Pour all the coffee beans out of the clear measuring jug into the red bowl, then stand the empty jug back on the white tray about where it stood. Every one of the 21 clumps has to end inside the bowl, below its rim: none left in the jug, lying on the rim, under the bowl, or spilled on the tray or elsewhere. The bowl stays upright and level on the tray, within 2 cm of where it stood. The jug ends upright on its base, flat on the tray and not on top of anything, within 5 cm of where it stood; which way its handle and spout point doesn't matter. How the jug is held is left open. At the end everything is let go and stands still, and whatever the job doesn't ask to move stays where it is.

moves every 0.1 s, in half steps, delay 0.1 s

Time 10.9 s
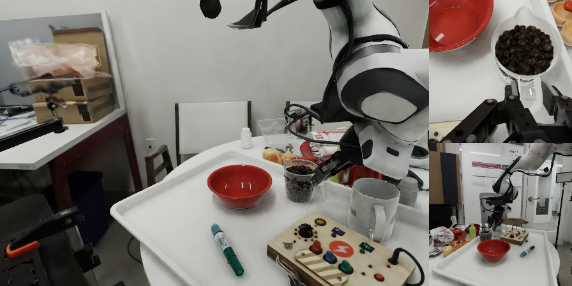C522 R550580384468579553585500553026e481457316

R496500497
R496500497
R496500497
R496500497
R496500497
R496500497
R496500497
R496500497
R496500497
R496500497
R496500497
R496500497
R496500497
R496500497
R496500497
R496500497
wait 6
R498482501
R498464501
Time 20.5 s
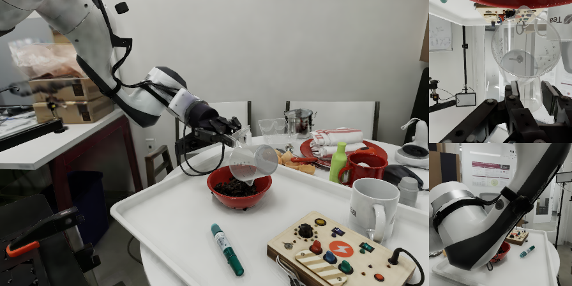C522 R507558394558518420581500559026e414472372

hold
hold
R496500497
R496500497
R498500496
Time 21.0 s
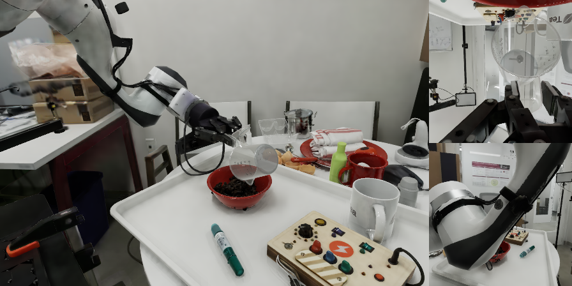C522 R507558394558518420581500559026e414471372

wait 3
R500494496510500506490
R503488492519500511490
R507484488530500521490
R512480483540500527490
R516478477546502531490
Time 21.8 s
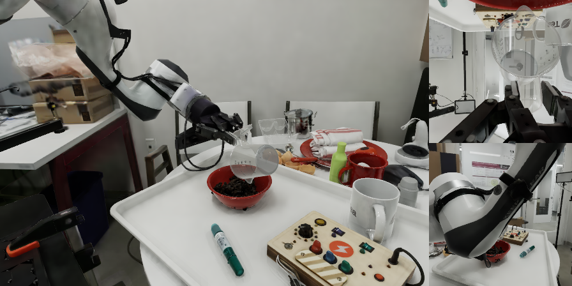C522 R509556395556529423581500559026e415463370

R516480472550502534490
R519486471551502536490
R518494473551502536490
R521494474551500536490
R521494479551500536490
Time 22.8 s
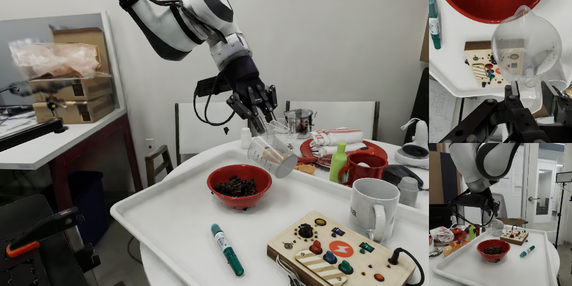C522 R525549389531584455583499555026e432428351

R539492494551498531490
R540498496550498529490
R543502497548500530490
R543508497548500530490
R547512500547500528490
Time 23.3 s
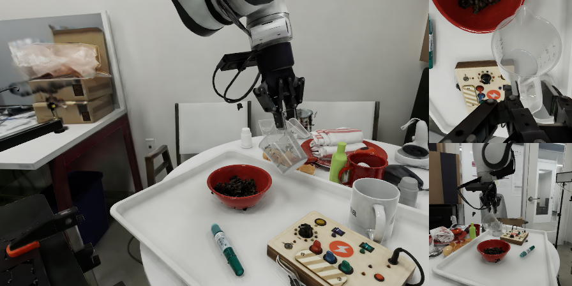C522 R534549386512598483584500555026e444423338

R550520502549500527490
R553528503548500526490
R553542503546500527490
R555556504546502527490
R551568504544502527490
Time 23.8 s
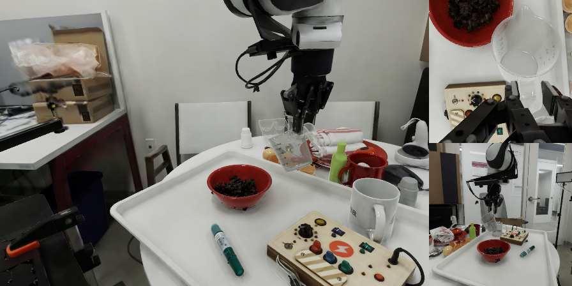C522 R542551384493599513584499554026e457426327

R546576504543502530490
R540580505544502532490
R538580506546502531490
R534584506546502531490
R529584504543502528490
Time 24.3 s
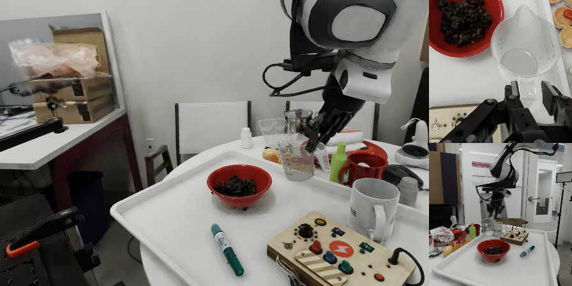C522 R547563383476589539584499554026e471437318

R523572507534504524490
R520564508520504515490
R515556513511504510490
R510548515507502505490
R506542513504502505490
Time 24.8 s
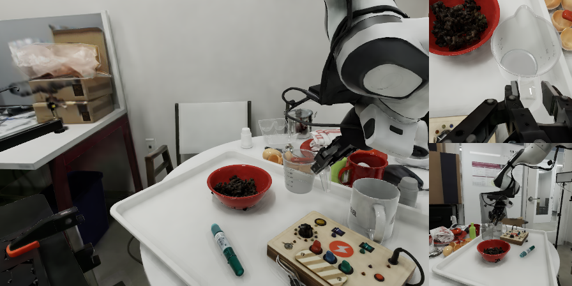C522 R549573382468580551584499554026e479450313

R506538508
R505536502
R504536500
R504536500
R504536500
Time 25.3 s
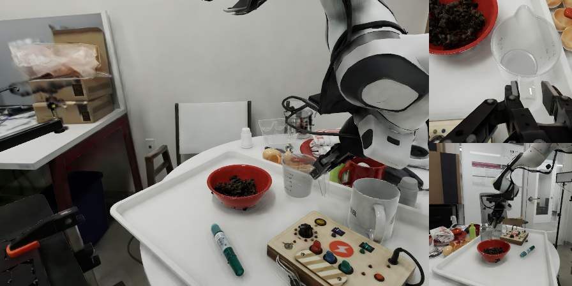C522 R549576383468579552584499554026e481453313

R504530500
R504526500
R504520500
R504518500
R504518500
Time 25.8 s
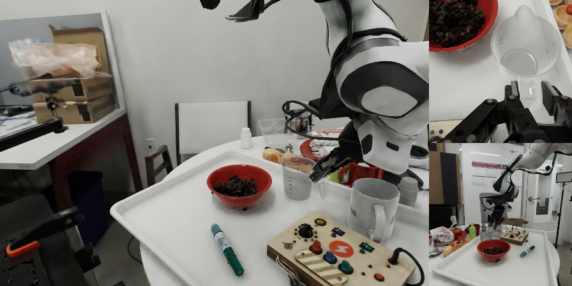C522 R549578384468579552584499554026e481455314

R504518498
R504518498
R504512498
R504506498
hold
hold
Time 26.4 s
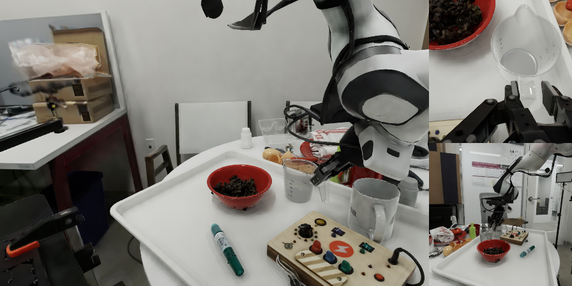C522 R550580383468579553585499553026e482457313

hold
hold
R497500499498502501522
R497500499498500501522
R497500499498500501522
R497500499498500501516
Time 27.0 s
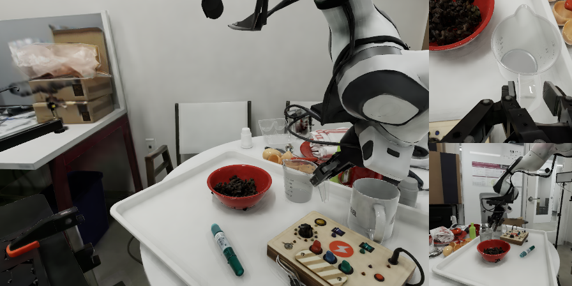C522 R550580383468579553585500553041e482457313

R505480491498500501508
R509464482
R514432473
R516406464
R512386461497498499527
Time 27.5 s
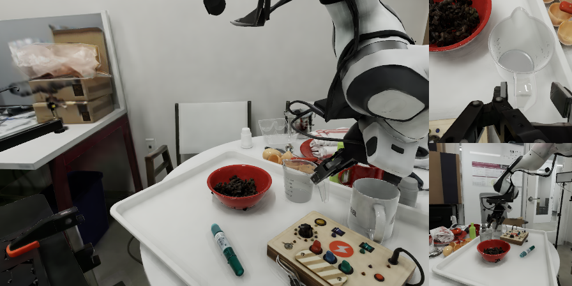C522 R552575382468578554586500552049e481455312

R508376461497496499527
R496376464496496500532
R489380468494496501524
R482416473494498501516
R480450476494498501508
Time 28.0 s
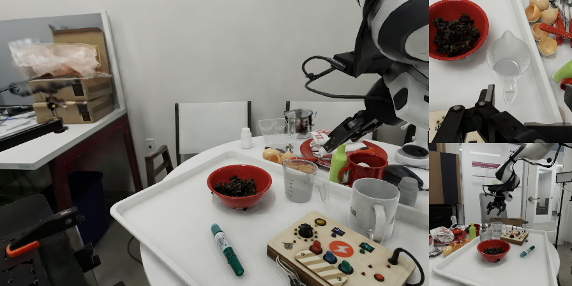C522 R557554380468577555586498552082e479446309

R478480477494498501500
R479496479494498501500
R481498480494498501500
R484496481493498499500
R489492486
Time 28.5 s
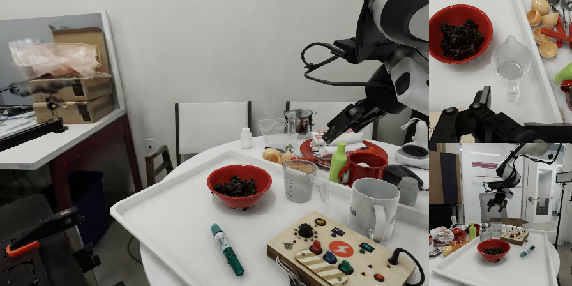C522 R555553378467578554585500552083e477442309

R493490490
R496492495
hold
R501504502
R502506504
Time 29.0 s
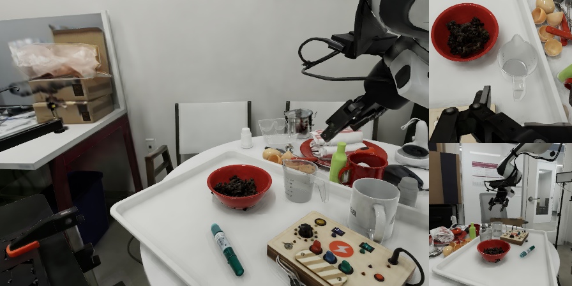C522 R553550376467579552585501553083e476439308

R504508505
R506506504
R506504504
R505504502
R505504502
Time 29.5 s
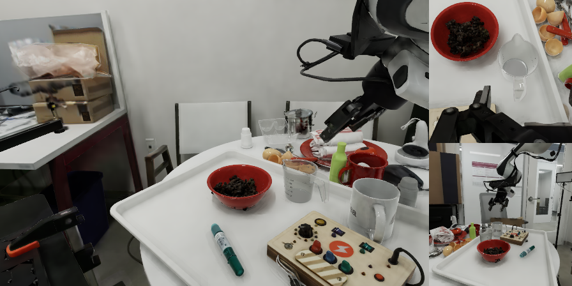C522 R553551377468579552585500553083e476439309

R505504502
R504504503
R504504503
R504504503
R504502503
R504502503
R504500503
R504498503
R504498503
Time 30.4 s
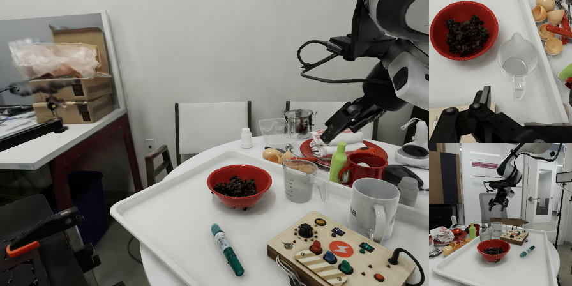C522 R554552377468579552585500552083e476439309

hold
hold
hold
hold
hold
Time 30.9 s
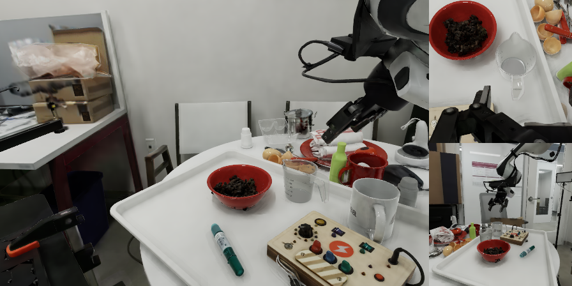C522 R554551377468579552585500552083e476440309

hold
hold
hold
hold
hold
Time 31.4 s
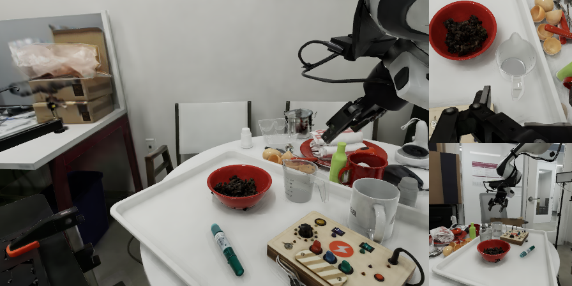C522 R554551377468579552585500552083e476440309

hold
hold
hold
hold
hold
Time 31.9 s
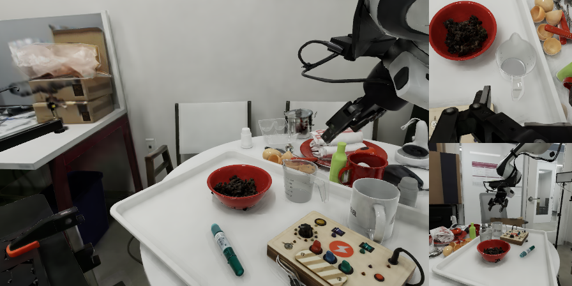C522 R554551377468579552585500552083e476440309

done
